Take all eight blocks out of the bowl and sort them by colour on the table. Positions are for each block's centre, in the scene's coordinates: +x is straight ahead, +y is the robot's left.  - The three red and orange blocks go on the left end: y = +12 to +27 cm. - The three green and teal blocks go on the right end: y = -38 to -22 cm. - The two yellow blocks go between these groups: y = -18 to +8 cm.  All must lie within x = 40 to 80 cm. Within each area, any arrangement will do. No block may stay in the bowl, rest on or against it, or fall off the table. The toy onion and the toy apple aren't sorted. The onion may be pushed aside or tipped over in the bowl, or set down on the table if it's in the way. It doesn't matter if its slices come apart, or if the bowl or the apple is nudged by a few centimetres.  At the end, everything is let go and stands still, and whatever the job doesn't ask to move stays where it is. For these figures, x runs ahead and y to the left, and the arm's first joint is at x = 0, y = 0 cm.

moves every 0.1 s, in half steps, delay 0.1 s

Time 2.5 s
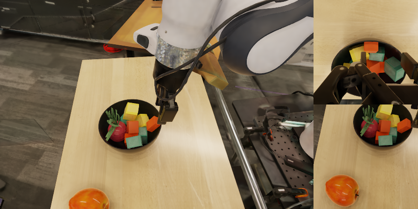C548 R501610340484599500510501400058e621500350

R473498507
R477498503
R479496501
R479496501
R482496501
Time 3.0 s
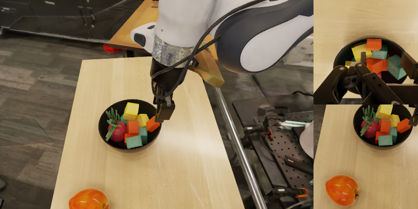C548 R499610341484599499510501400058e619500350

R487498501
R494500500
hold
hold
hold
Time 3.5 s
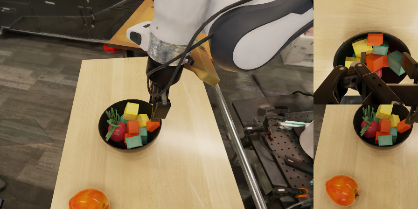C548 R497610342483599498510500401058e618501350

hold
R500518506499502501486
R496536513499502501486
R496548513499502501488
R499554510
R503546506
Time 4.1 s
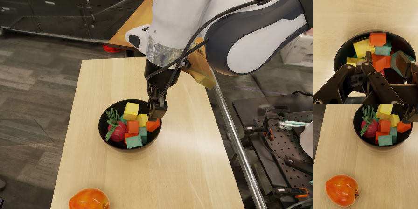C548 R496613343482598498509500400043e616501350

R504534501
R507520501
R507510501
R510504501
R510504501
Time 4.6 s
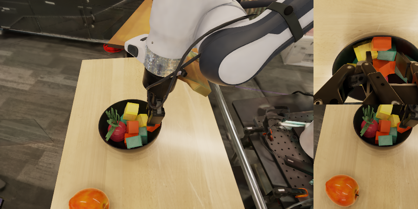C548 R495619343483598498509499400043e612503350

R510504501
R510504501
R507512501
R506520500
R503526500
R499528499
R496530499
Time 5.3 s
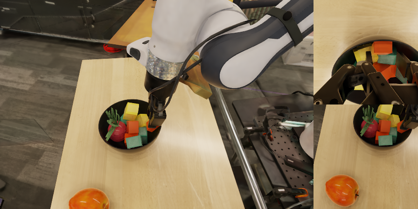C548 R495621343482598498509499400043e612503350

R494528500
R494524500
R496520499
R496514499500500500460
R496510499500500500460
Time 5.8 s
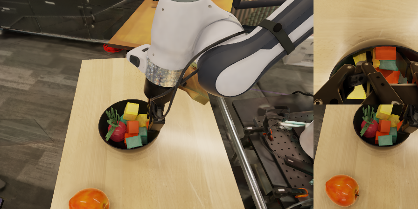C548 R495625343482598498509499400042e609504350

R497506500500500500460
R499504499500500500470
R499502499500500500472
R499502499500500500472
R501486499500500500473
R504470499
R511446494501496496490
R518422490503492494490
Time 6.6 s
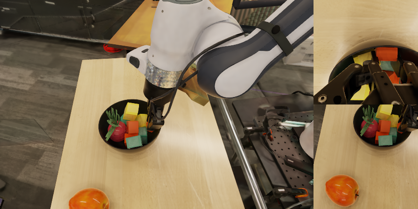C548 R495625343482598498509499400028e609504350

R530418470504486490490
R540426452506484486490
R543448438507482484490
R541468439507482484490
R534482449509484486490
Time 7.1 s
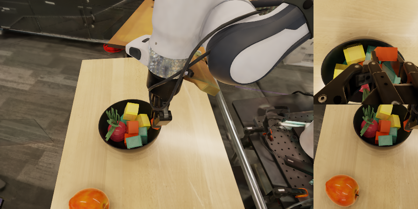C548 R499615337487599497517500401028e615502349

R524488470509488489490
R520488480509490492490
R517488486509490492490
R516488485509490492490
R516488485509490492490
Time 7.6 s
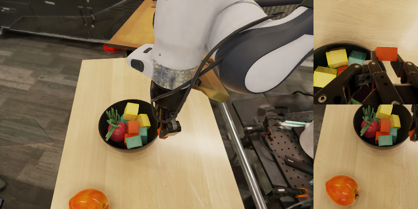C548 R503615330491600498523500403028e616501348

R513488485509492492490
R513490485509492492490
R511490486509492492490
R509490489509494494490
R506490494509496494490
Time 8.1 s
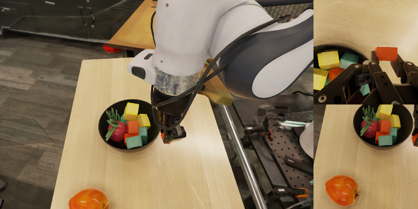C548 R505615327494600498527500404028e616501347

R503490500507496496490
R503490503507498496490
R503490503507498496490
R503490503507498496490
R501490501506500497490
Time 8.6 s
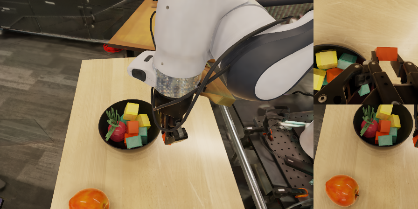C548 R506615326495600499529501404028e616501347

R499494499
hold
hold
hold
hold
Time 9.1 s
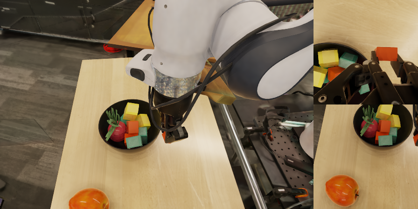C548 R506614326496600501530503405028e616501347

hold
hold
hold
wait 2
R510508476501492496490
R523518452504486490490
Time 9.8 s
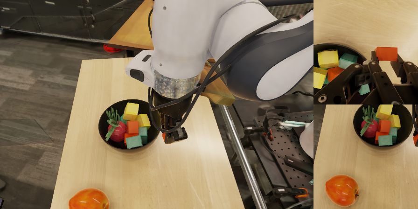C548 R506614326496600502529503404028e616502347

R533526431506478486490
R536532420507474482490
R536534420509472480490
R533536422509472480490
R533538425509472480490
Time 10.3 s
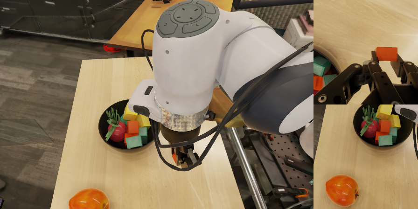C548 R512619313505600506542503409028e612503344

R532542427507470479490
R529546432507470479490
R524552437506472480490
R514554455504476484490
R507552470503480486490
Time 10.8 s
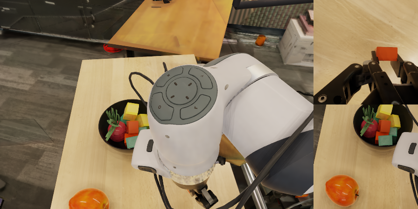C548 R519627299515598513556502417028e604507339

R501544487501486490490
R497534497500490494490
R499524501499492496490
R497516500497492497490
R499514501499492499516
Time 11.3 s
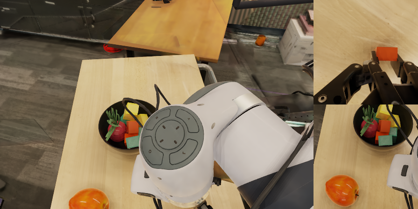C548 R520634296519597516560501420028e598510337

R499512501499494499516
R499512501499494499516
R499510501496494499509
R490476496497494500500
R483444491
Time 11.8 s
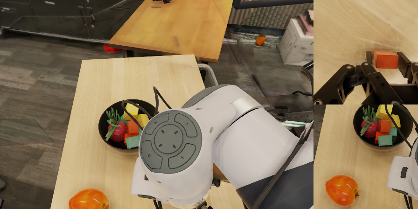C548 R520635296519597516561501421044e598510337

R473420507496488504500
R470406524497480506500
R470412549496474507509
R468422571496470510509
R468436587496468510513
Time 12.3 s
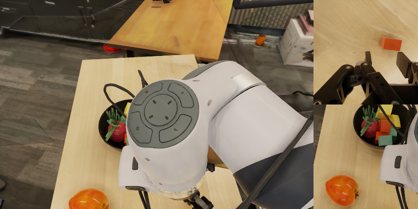C548 R513624298514598516568502427049e600509338

R471446593497466511505
R473454595496464513510
R473460592494462514505
R474462590494462517510
R474462590494460517505
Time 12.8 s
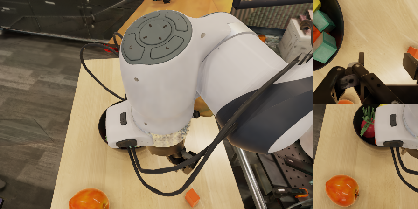C548 R504615313504599515582505443063e605506342

R477462590494460517500
R477462590494460517500
R477462590494460517500
R477464588494462517500
R477466585493462518500
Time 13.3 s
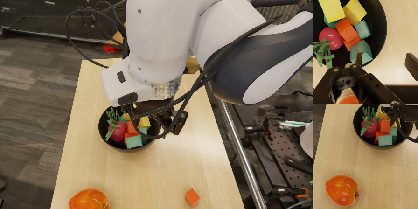C548 R495609329492599512593512464068e610504346

R478468580491464517500
R490476555491474511500
R493482549491478511500
R493486541493480510500
R491488540493480510500
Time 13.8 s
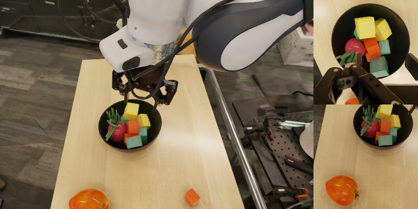C548 R488604343483598509597518482068e612503349

R498490533491486508500
R498498527491488508500
R501504521493490507500
R501510518493490507500
R501512516493492507500
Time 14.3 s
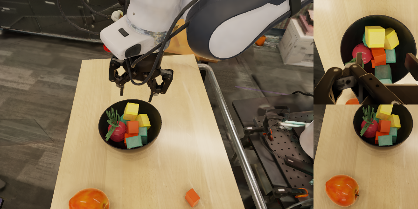C548 R486604349480598506597521490068e612503351

R500514514493492507500
R500514514493494507500
R500514514493494507500
R501512513493494504500
R503508509493496504500
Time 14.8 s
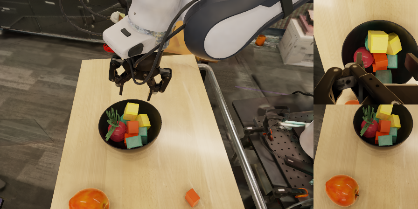C548 R485606351478597504597522495068e611503351

R504504504493498504500
R503502503494500506500
R504502501494500506500
R504502501496500504500
R507502501
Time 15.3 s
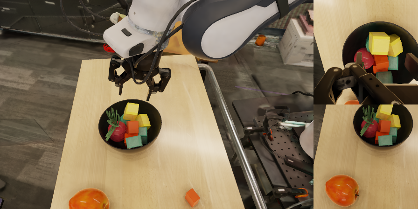C548 R484607352477597503597523496068e611503351

R508498503
R507496501
R506494500
R506494500
R504494499
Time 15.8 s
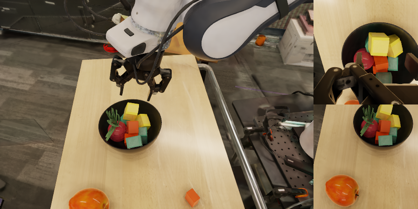C548 R485607352476597502597524496068e611503352

R504498499
R501500499
hold
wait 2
R494516508483498500491
R490530518467494498491
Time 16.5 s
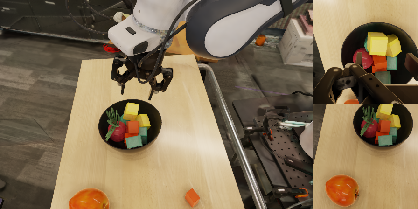C548 R485607352476597501597524495067e612503352

R484544527456492498493
R477554534452490500500
R474558520459492498500
R470556498466492497500
R470542481477492497500
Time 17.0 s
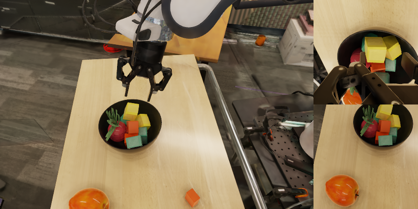C548 R485614357476594475597523492059e608504355

R472530474486494497500
R475516477493494499500
R479506484496496499500
R480502489
R482502493
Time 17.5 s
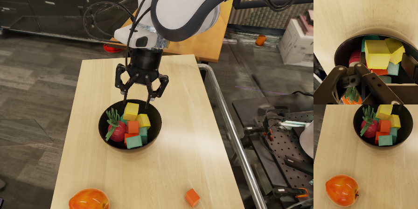C548 R484619355477592469597522493059e603506356

R482502493
R482502493
R483508491
R487514493
R492518494
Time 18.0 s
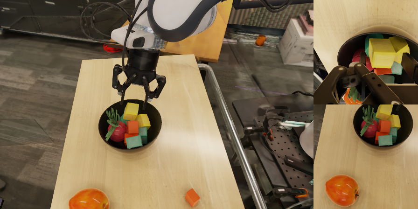C548 R482619354476592468597523493059e602507357

R494518494
R494514494
R496510496
R496508496500500500460
R496506499500500500460
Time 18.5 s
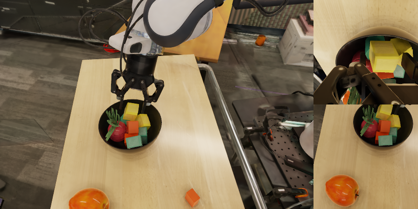C548 R481622353478592467598521494058e600508357

R497502500500500500460
R497500500500500500460
R497498500501500501463
R499500501500500500468
R504484507500500500468
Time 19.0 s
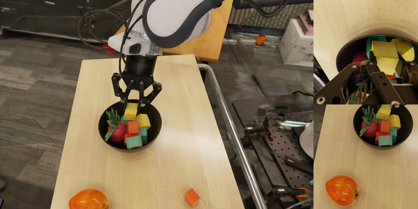C548 R481622352478592467598521494033e599509357

R510466513500500500468
R524448527503500497490
R541432536504498493490
R558436544506496489490
R565450548509496486490
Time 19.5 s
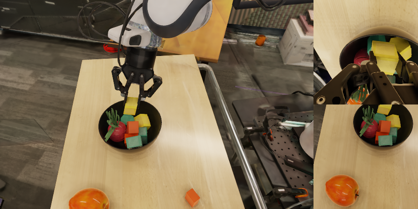C548 R482618355479592467598521494033e601508357

R565466546509498486490
R552480533509500489490
R548492526507500490490
R548498523507500490490
R548502523507500490490
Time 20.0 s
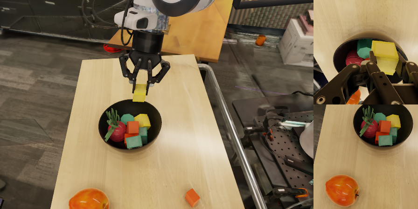C548 R488612361483593468599516497033e606506358

R548502523507500490490
R547500521507500490490
R548498520507500490490
R548496520509500492490
R544496519507500493490
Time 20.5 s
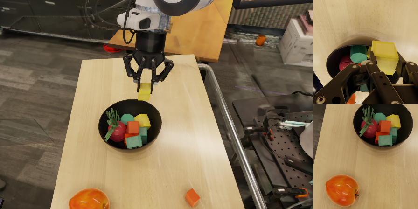C548 R491614364487594469599513498033e606505358

R540494514507502493490
R537494512506502494490
R534494509506502494490
R532494507506502494490
R531494509506502494490
R531494509506502494490
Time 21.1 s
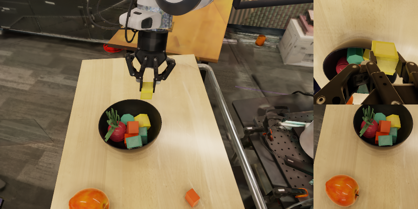C548 R492614365489595469599512499033e607505358

R527494507504502496490
R520494503
R510496499
R503500497
R499502496
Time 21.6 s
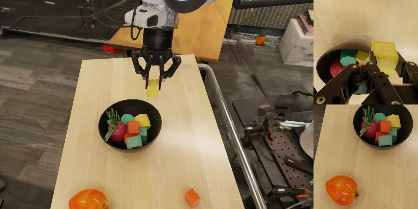C548 R496613366490595471600510498033e609504358

R494504497
R494504500
R493502501
R494502503
R493502501
R494502500
R494502500
R494502500
R493502501
R493502501
R493502501
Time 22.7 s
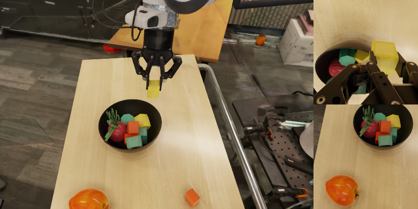C548 R497613366491595471600509498033e610504358

R493500501
R493500501
R496498501
hold
hold
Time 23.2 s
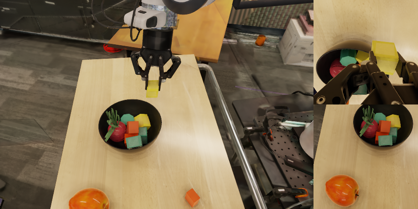C548 R496613366491595471600509498033e609504358

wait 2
R508526509503498497490
R515554516504498493490
R520578520507496487490
R521594521507494484490
R517586517507496487490
R511574511504496490490
